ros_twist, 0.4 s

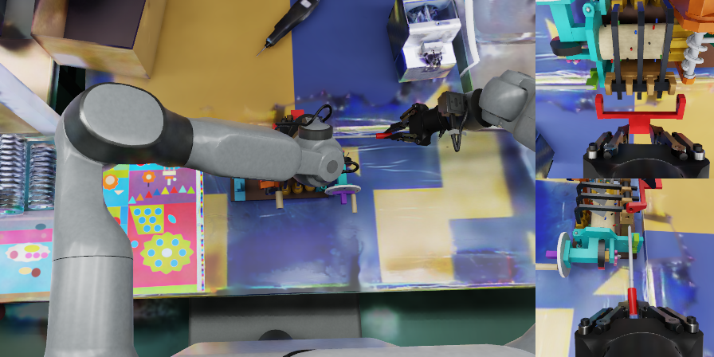R 511 -267 117, 10 50 -86, 99 0 12, 12. L 546 -57 158, 58 1 -81, -1 100 0, 30. Camera 136 23 1135, 26 -1 -96, -3 -100 0

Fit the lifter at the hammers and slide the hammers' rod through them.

right_twist: {linear: {x: 0.000, y: 0.000, z: 0.000}, angular: {x: 0.00, y: 0.00, z: 0.00}}
right_gripper: {position: 0.000}
left_twist: {linear: {x: 0.000, y: -0.001, z: 0.001}, angular: {x: 0.00, y: 0.00, z: 0.00}}
left_gripper: {position: 0.000}
